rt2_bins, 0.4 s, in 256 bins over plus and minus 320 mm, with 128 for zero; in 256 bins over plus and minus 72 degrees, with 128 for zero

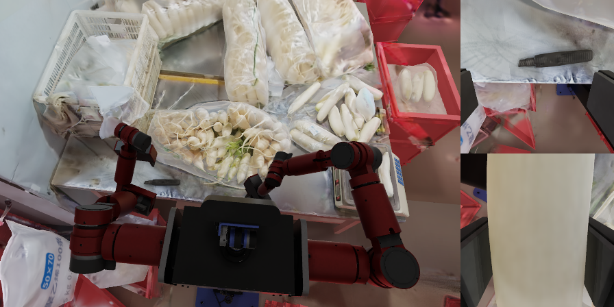R 259 -63 159, 0 20 -98, 86 49 10, 48. L 386 429 204, 3 0 -100, -3 -100 0, 78. Camera -104 13 1317, 45 3 -89, 9 -100 1

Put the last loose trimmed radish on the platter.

0 119 116 153 128 128 128 242 128 128 128 128 128 128 1
